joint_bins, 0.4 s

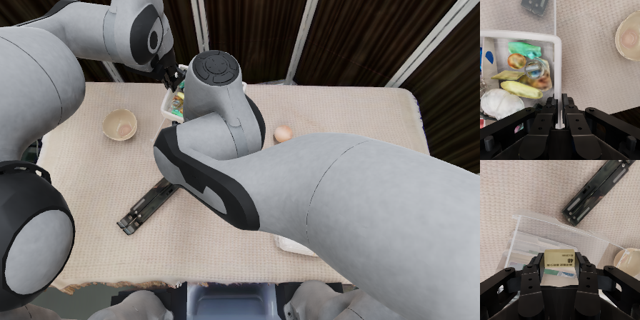R joints 31 -4 2 -137 11 146 160, 443 56 224, 13 22 -97, -1 98 22, 37. L joints -6 17 -5 -105 2 121 145, 618 137 223, -1 1 -100, 37 93 0, 5. Camera 133 -35 842, 36 -2 -93, -5 -100 1

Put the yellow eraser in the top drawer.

124 128 132 128 128 128 128 0 128 128 128 128 128 128 128 0
